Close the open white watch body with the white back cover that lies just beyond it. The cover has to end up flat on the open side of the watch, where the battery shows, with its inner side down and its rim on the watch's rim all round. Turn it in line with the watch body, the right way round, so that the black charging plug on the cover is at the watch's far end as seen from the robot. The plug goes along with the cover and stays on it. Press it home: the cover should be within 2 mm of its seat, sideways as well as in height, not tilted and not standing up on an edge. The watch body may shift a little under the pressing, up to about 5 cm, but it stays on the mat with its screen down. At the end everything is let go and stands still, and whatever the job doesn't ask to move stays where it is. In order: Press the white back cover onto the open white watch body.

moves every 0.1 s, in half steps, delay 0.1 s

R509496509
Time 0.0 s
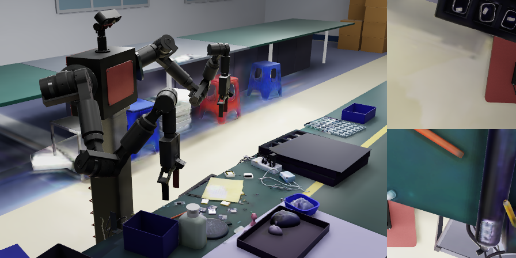C520 R483690586500600500466500406087e430657578 L543688806498600501469500405087e516659843

R521488521498498498500
R543482542499494494500
R559478558499492492500e539474509
R576474579497490490500e550468517
R584474592498484488500
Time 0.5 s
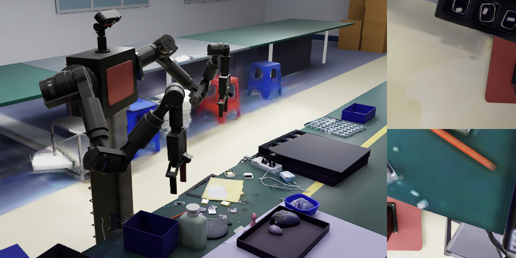C520 R491687595503600500469500405087e436654582 L543688806498600501469500405087e516659843

R593476600498484484500
R595478602496484483500
R595482604496482483500
R595484604498482484500e544474550
R593488603498482484500e539474552
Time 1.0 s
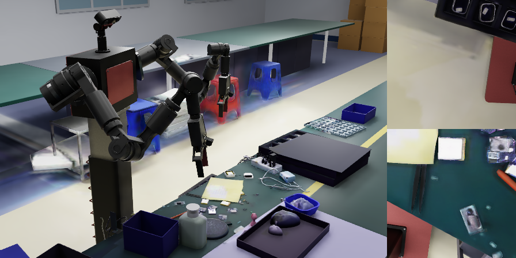C520 R515683620516599499482501402087e450648595 L543688806498600501469500405087e516659843

R593490601496482481500
R593494603496484483500
R593496605498484486500
R587500599500486488500
R580502592499490490500
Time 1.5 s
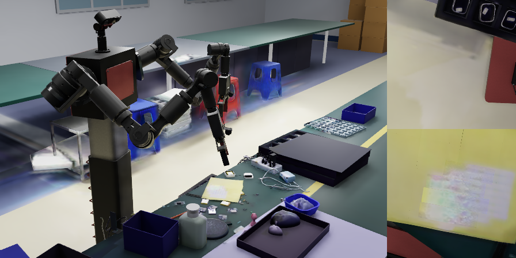C520 R539684646529596500496501400087e459642610 L543688806498600501469500405087e516659843

R568504580499494492500
R559506571499494494500
R547506555
R538504546
R528502532
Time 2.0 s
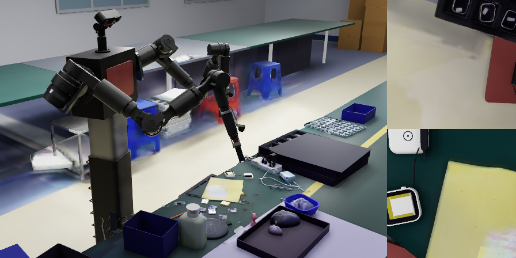C520 R555687663533594501501500400087e464636623 L543688806498600501469500405087e516659843

R519502523
R510496514
R505492507
R504492503
R504492503
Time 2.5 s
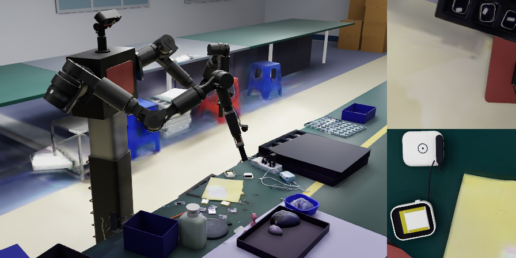C520 R558688666533594501501500400087e465634628 L543688806498600501469500405087e516659843

R504492503
R503492505
R502496502
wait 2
R509506507500500500492
R516514516500500500492
R527532526500500500478
R534548533500498500484
R526554528500498500490
R517554521
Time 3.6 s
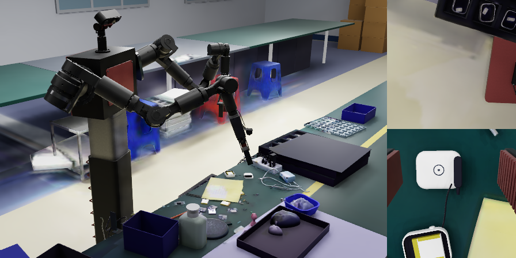C520 R564695672534594501502500400061e466632633 L543688806498600501469500405087e516659843

R507546511
R501538504
R500528500
R498518502
R500510502
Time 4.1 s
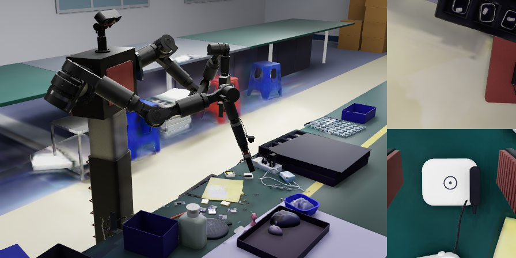C520 R566704674534594501502500400060e465632636 L543688806498600501469500405087e516659843

hold
hold
hold
hold
R498506498
R498512498
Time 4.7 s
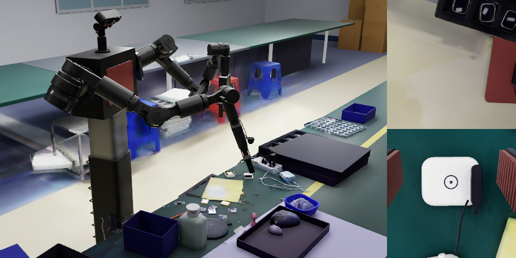C520 R566705674534594501502500400060e465633636 L543688806498600501469500405087e516659843

R496522499
R496528499
R496526499
R496520499
R498514500
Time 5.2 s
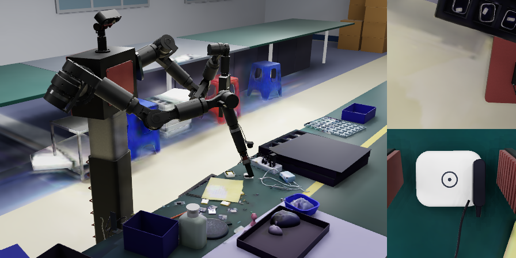C520 R566711674534594501503500400060e464635636 L543688806498600501469500405087e516659843

R498510500
R500504500500498500495
R500502500500498500495
R500500500500500500495
R500500500500500500492
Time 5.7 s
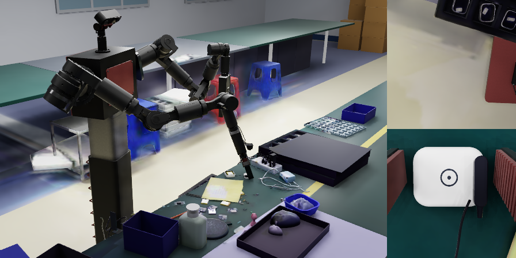C520 R565712674534594501503500400056e463636636 L543688806498600501469500405087e516659843

R500500500502500500492
R500500500502500500492
R500500498500500500492
R500502500500500500495
R500500500500500500492
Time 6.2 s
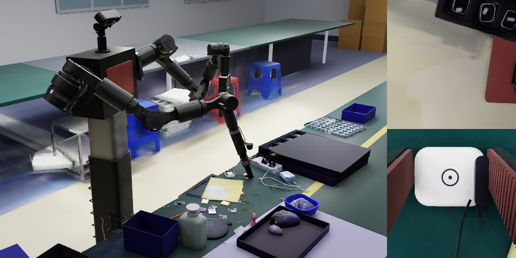C520 R565712674534594502503500400046e463636636 L543688806498600501469500405087e516659843

R500500500500500500495
R500500500500500500495
R500500500500500500506
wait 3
R498486500
R498472500
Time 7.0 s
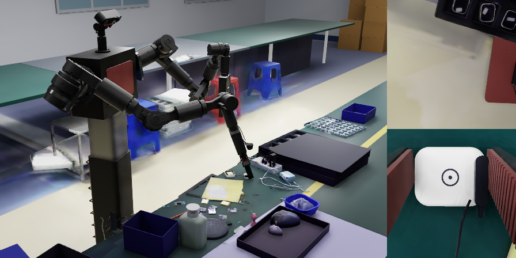C520 R565712674534594502503500400046e463636635 L543688806498600501469500405087e516659843

R490450499500492500500
R482430500500484500500
R470436500500482500500
R458448500500482500500
R455472502500486500500
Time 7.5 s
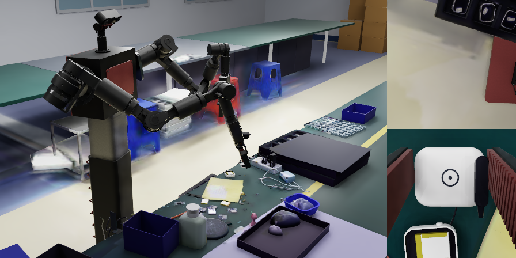C520 R560698675534594506515501401046e463637631 L543688806498600501469500405087e516659843

R453494502500490500500
R463508505
R473516504
R483516504
R490512503
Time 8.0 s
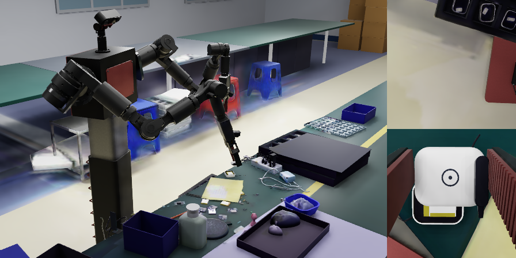C520 R551698676533594508521501402046e460643626 L543688806498600501469500405087e516659843

R496506501
hold
hold
hold
R496504501
R492508503
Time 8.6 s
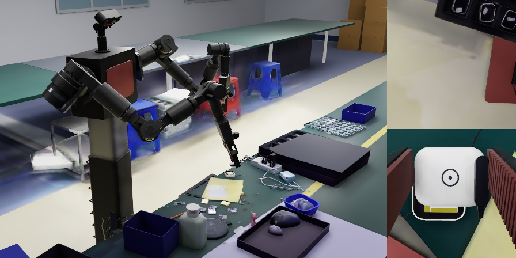C520 R550700676533594507521500402046e459644625 L543688806498600501469500405087e516659843

R485516504
R481522506
R481524506
R485522504
R492520503
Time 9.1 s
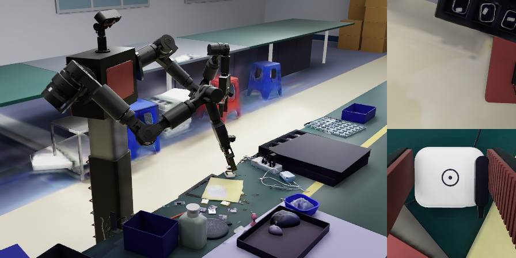C520 R546704676532594507521500402046e457647625 L543688806498600501469500405087e516659843

R496520501
R498518502
R498516500
R500512500
R500510500
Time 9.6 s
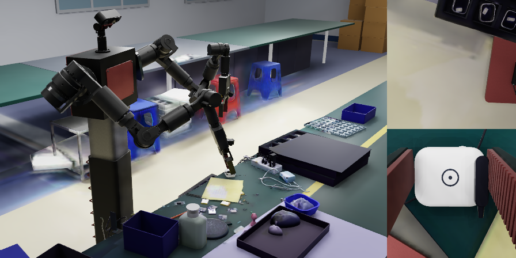C520 R545708677533594508521500402046e455650624 L543688806498600501469500405087e516659843

R500508500
R500506500
hold
hold
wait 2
R500500500500500500515
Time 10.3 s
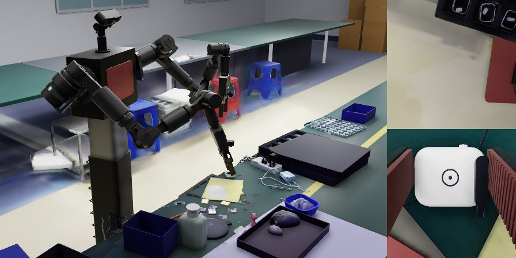C520 R545709677533594507521500402046e455650624 L543688806498600501469500405087e516659843

R500500500500500500515
R500500500500500500512
hold
hold
hold
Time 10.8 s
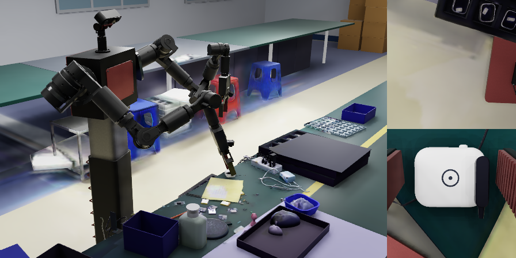C520 R545710677533594507521500402059e455650624 L543688806498600501469500405087e516659843

hold
R500490500
R498480500
R498458500500500500522
R500440500500500500522
R500432500500500498520
R496430499500500498509
R496450499500498500505
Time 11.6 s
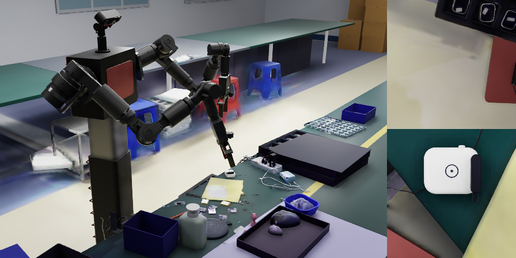C520 R543698677532594507521500402082e458646625 L543688806498600501469500405087e516659843

R500468500
R500484500
R500494500
hold
hold
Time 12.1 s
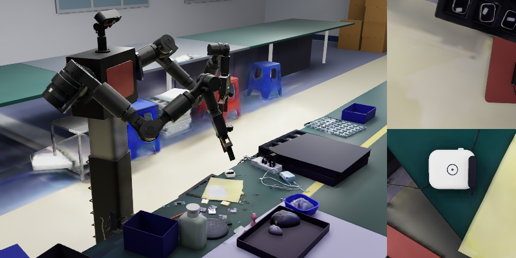C520 R543692677532594507521500402083e460644625 L543688806498600501469500405087e516659843

hold
hold
hold
hold
hold
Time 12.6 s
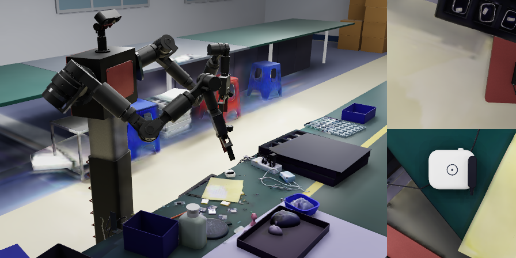C520 R543692677532594507521500402083e460644625 L543688806498600501469500405087e516659843

hold
hold
hold
hold
hold
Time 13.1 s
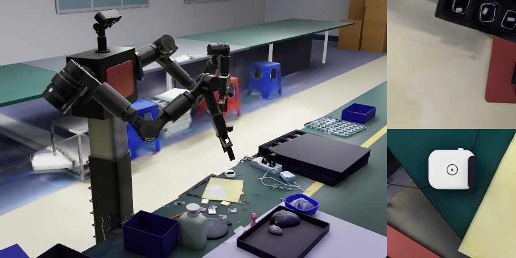C520 R543692677532594507521500402083e460644625 L543688806498600501469500405087e516659843

done
